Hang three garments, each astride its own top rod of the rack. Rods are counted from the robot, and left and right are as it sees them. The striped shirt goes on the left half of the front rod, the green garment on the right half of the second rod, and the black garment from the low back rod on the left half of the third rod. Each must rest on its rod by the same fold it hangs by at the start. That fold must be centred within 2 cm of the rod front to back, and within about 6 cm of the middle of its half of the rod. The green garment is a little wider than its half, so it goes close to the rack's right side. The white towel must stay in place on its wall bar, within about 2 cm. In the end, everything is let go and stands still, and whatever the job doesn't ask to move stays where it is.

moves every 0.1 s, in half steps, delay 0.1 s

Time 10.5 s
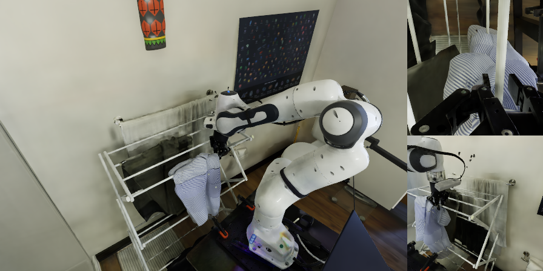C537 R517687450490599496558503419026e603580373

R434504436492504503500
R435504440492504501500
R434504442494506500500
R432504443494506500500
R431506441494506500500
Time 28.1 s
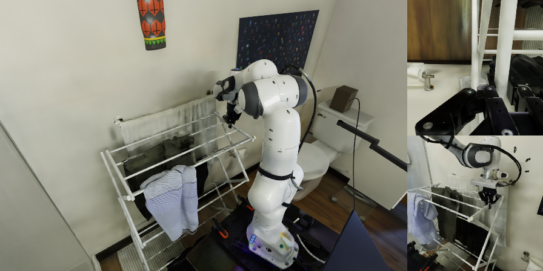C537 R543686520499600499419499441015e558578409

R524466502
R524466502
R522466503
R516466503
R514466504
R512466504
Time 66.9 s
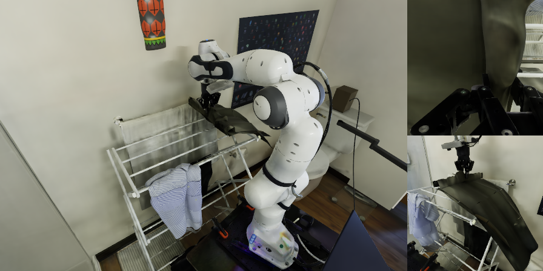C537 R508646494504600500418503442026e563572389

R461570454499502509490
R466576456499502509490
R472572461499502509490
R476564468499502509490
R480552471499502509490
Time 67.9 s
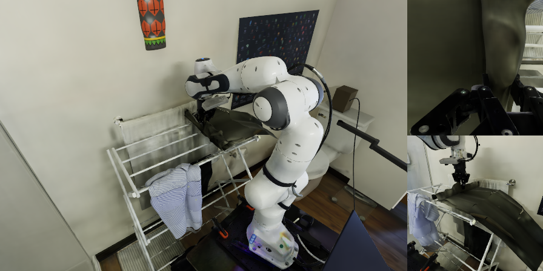C537 R503663489503600501419503442026e563572388

R489532480498502507490
R490532482498502507490
R490528482498502507490
R490522482498504507490
R490516482498504507490
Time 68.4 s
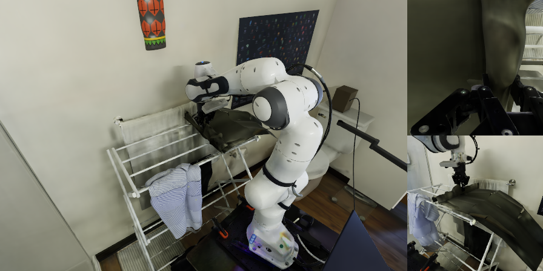C537 R503667489503600501419503442026e563572389

R490514484498504507490
R490512484496504508490
R490512484496504508490
R492510484497502505490
R497508486
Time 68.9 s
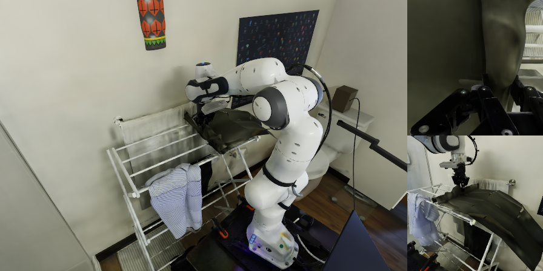C537 R502668489501600500418501443026e563572389

R499504490
R502498493
R505494496
R505494496
R506494498
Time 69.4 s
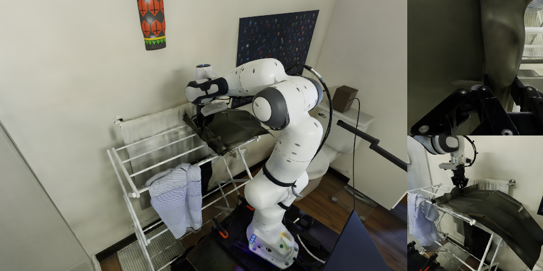C537 R501669487500600499418500443026e562572388

R504496499
R504498501
hold
hold
hold
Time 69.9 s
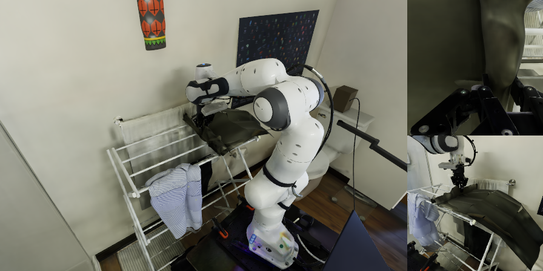C537 R501669487500600500418500443026e563572387

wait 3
R503500501500500500529
R503500501500500500529
R503500501500500500529
R501500502500500500520
R498500501500500500511
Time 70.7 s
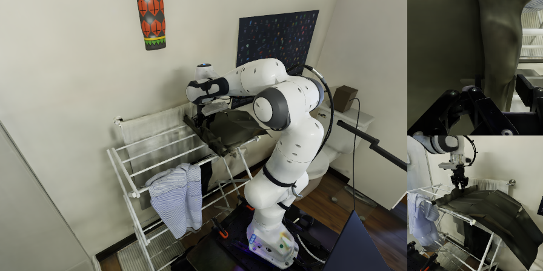C537 R502669487500600500418500443048e563572387

hold
hold
hold
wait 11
R501456502
R501410502
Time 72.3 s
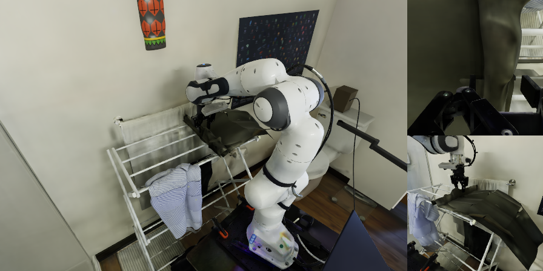C537 R502669487500600500418500443055e563572387

R502370499
R504348499
R532358481500512500500
R556380466498522501500
R576420455497532499500
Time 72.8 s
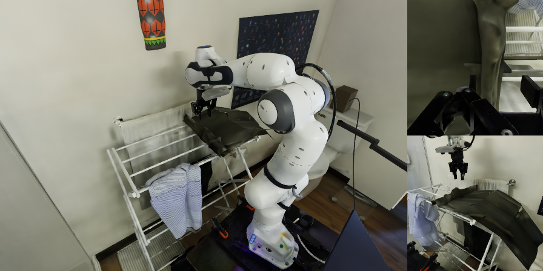C537 R503647486500600500417500445055e566572383

R586452450497536499500
R588476447498536501500
R591490444500538500500
R591496440499538498500
R591496438499538498500
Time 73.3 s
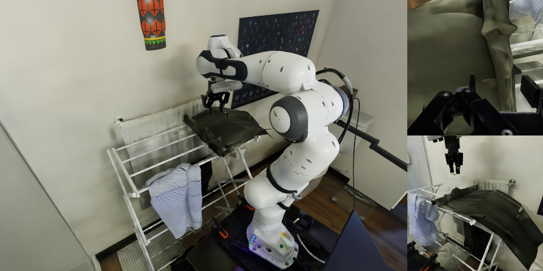C537 R517637478500600499407499462055e572572372

R590500436497538497500
R592506435497540497500
R586510441496538495500
R586514441496538493500
R585516440493538492500
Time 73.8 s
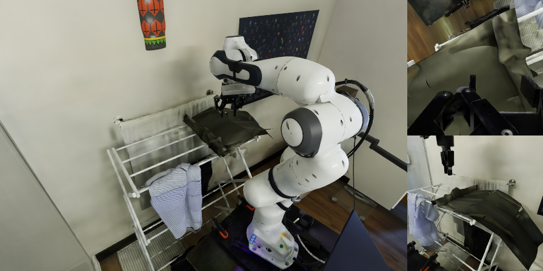C537 R532636468500600496401499484055e577575359

R579516446495536491500
R583518447493536492500
R584516448493536492500
R582516449493534492500
R564512464497526492500
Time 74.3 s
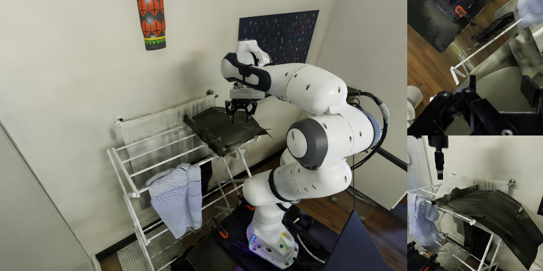C537 R544638458501599490400501505055e579577351

R555510469497522492500
R547510471497520492500
R546510474497520492500
R545508478497518492500
R540508482497516492500
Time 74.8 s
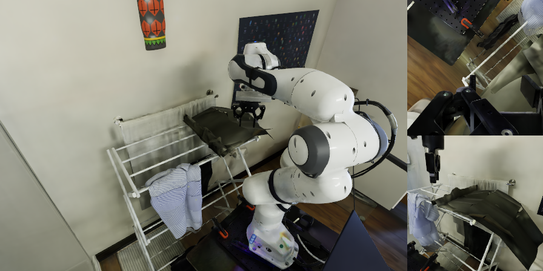C537 R552640452500599486401503517055e579579346

R537506483497514492500
R535506484499512492500
R533506485499512492500
R535504484500512494500
R530504488500510494500
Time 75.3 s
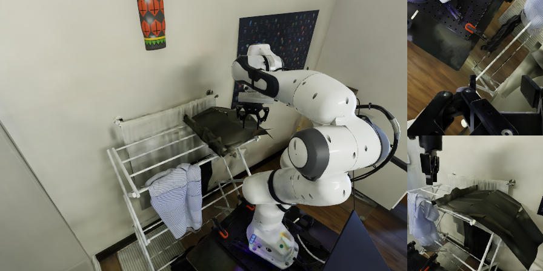C537 R555641450501599485403504523055e579580344

R527502491500508494500
R521502495500506494500
R520502497500504494500
R518504498500504494500
R518504498500504494500
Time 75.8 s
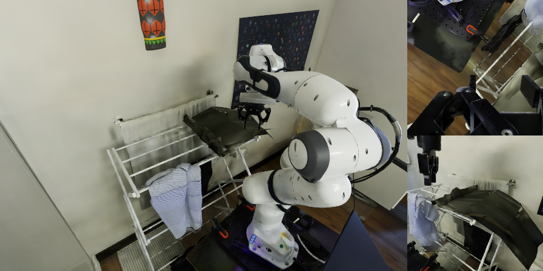C537 R557641449500599484403504525055e579581343

R514502497
R510500499
R506500498
hold
hold
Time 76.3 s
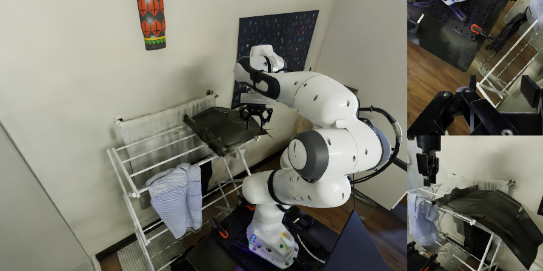C537 R559641449503599484404507526055e578581342

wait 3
R503504503500502500500e504500501
R517516507503510501500e517502501
R537536515504520505500e534506501
R554562524505532509500e559510501
R561590530506540513500e583516503
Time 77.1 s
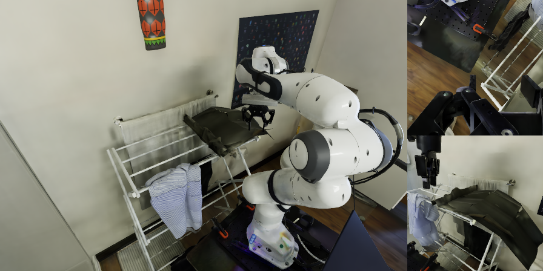C537 R563643449502599484406507533055e581582342

R556618530505546515500e602524508
R544642523502550518500e616530512
R523660513500550519500e621538516
R499670503497550522500e625544519
R472672491493546523500e622550522
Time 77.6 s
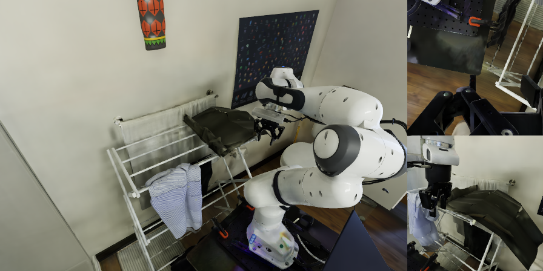C537 R576666452490598484420502560055e596585345

R447662480491542524500e616554526
R430644473491536522500e606554527
R422620469491532522500e593552526
R427590472494524519500e575546521
R444558483497518516500e555538513
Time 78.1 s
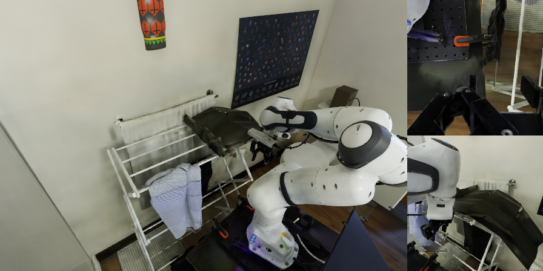C537 R569696447475595480436500577055e613591350

R463528496499512511500e535526505
R479508505503508508500
R487500511504506505500
R492498513503504503500
R492500513503504503500
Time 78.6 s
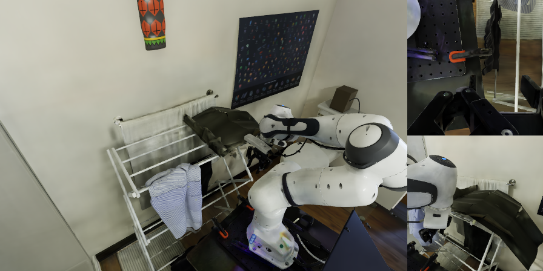C537 R564701444470593479440499580055e618595351

R494500513
R493500511
R496500506
R497498503
hold
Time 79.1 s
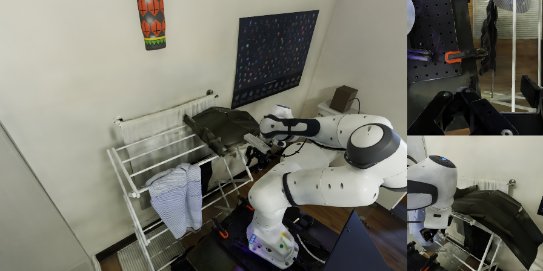C537 R563701445469593481441497581055e619595352

hold
hold
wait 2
R495528510506500504500
R486556520514500510500
R480576522517498513500
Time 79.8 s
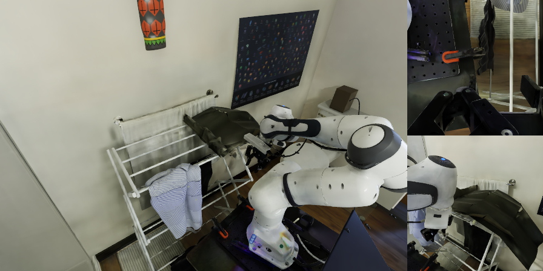C537 R563702447467593483442494582055e620596352

R475588521518496515500
R477592525520494514500
R481590525519494513500
R481590532521494512500e512484604
R479588539523494511500e514490618
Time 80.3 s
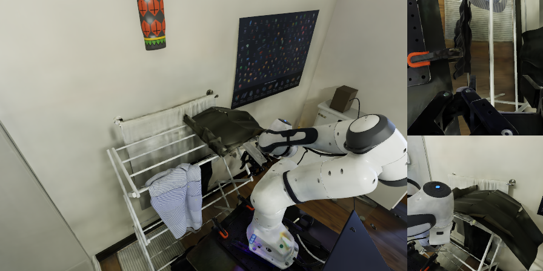C537 R556716452456590496445477580055e624596362

R478582541525496511500
R476576546527496510500
R475574551528498509500
R480568553528498507500
R479564562528498507500
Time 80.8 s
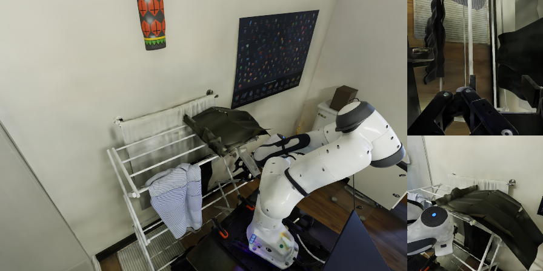C537 R547729459445583509450459576055e628599385

R476558573530498507500
R478546573529500505500
R470544580530500507500
R466542586533500510500
R471538582530502509500
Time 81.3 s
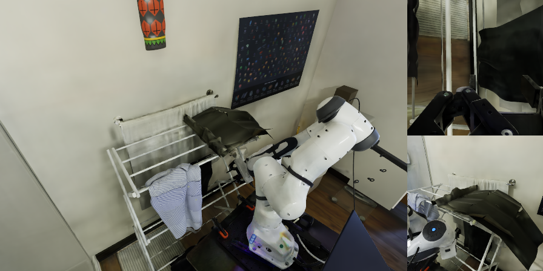C537 R539739468440577522454445570055e627607410

R470542586528502509500e494590601
R470546592528504509500
R475542589525502506500
R473544594523502505500
R474548597520502502500
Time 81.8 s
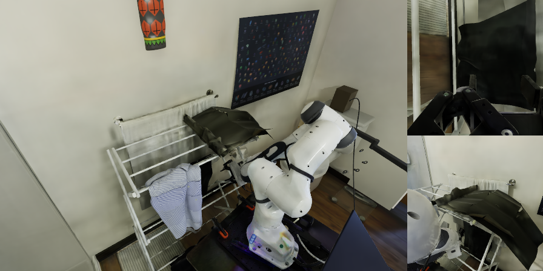C537 R530746478436570531459435564055e624620428

R486540589517502501500
R487546593514502497500e496572537
R489550599511502496500e494570534
R495536586511502496500
R486534591510500499500
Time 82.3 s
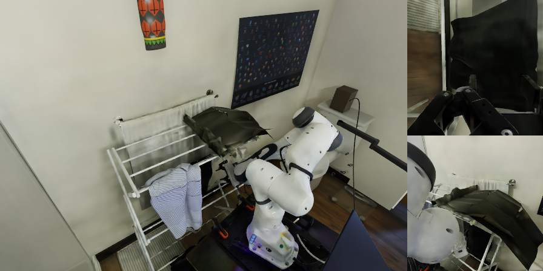C537 R524755487435569533460432562055e621632437

R480532597510500499500
R473526608515500501500
R465520615518502502500
R461510615523502507500
R459502615529502511500e506602504
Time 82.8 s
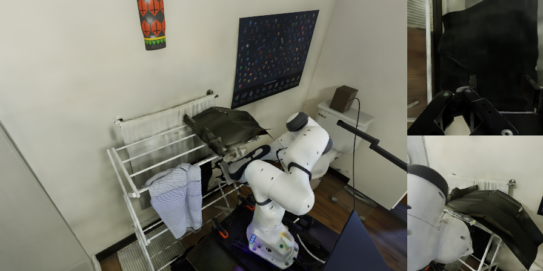C537 R518760498434566535461430560055e618643442

R462490614535502516500e520620489
R468482610540504518500
R485480594534506514500
R493482587534510514500
R497482583536512513500e515604470
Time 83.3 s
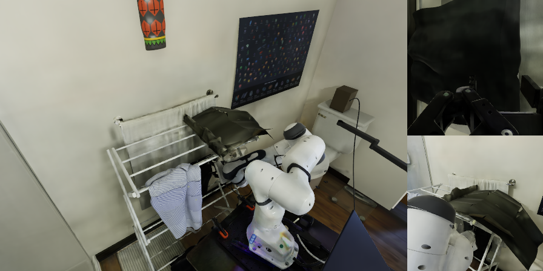C537 R507762508428556541467420550055e618659444

R496478582535512511500
R502480575530512509500
R507482571530514507500
R510482568527514506500
R514482565527514504500
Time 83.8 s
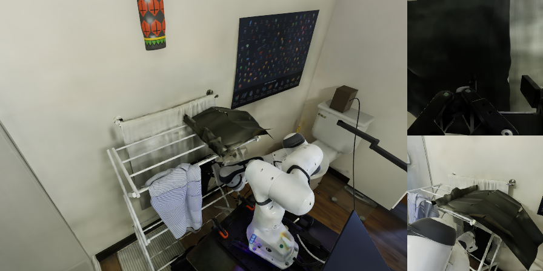C537 R502762512425546548474413542055e617672441

R514482565527514504500
R514482565526514502500
R514482565526514502500
R519482563523512501500
R522482558519510500500
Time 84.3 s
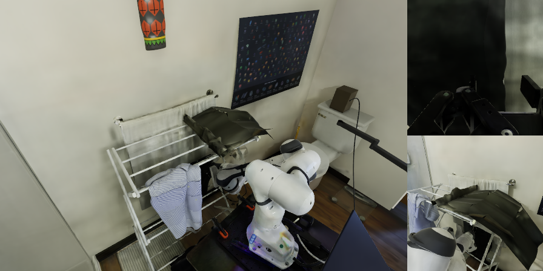C537 R499763514426539554478409536055e615680440

R519484551515510499500
R517484545511510501500
R516482541511508501500
R515484539510508499500
R513488532508506499500
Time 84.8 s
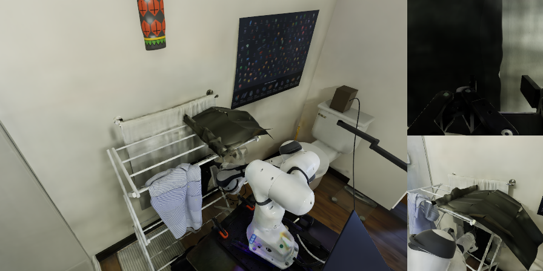C537 R501762518427537557479408532055e615682440

R506494517504504501500
hold
R494504494
R491506486
R489506485
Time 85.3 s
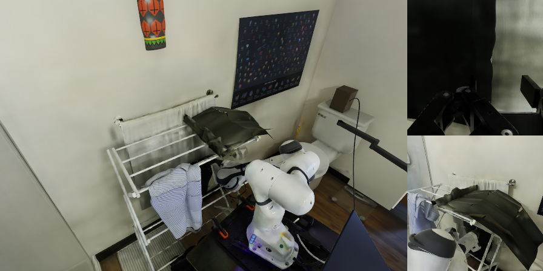C537 R503760523429535561478407529055e615682440

R489506485
R489506485
R489506485
R489506485
R489506485
R489508485
R489508487
R489508487
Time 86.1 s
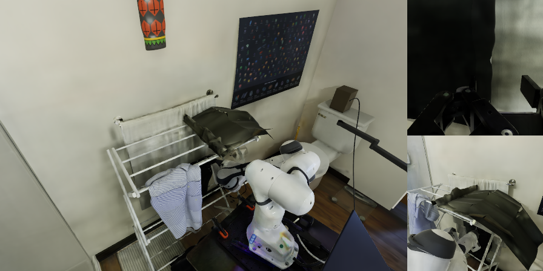C537 R503760523429535561479407529055e615682440

R487508487
R488510489
R488510489
R489510491
R489510491
R489510491
R475518500
R461526511494498500500
R448532520494498500500
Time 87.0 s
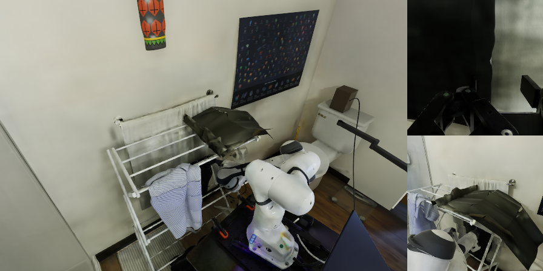C537 R503760522429535561479407529055e614682440

R436536528491498499500
R433536533490500501500
R438534534490500501500
R452526527491500503500
R460526524492502503500
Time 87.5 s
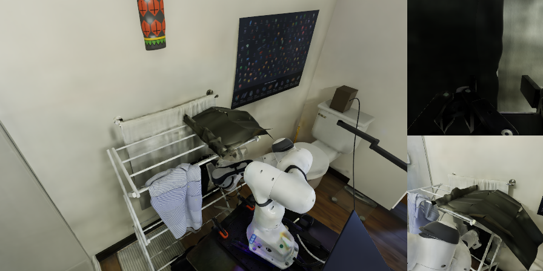C537 R495764526429538559476408530055e606682445

R465524520491502503500
R466524518490502501500
R468520511492500503500
R468518511492500503500
R471516514492500503500
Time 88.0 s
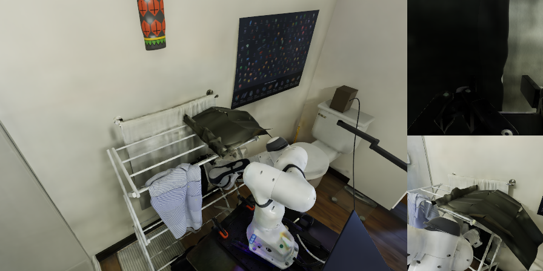C537 R492766529429540559475409532055e601682448

R469516515492500503500
R467518515492500503500
R467518513492502503500
R469516508492502503460
R472514505492502503460
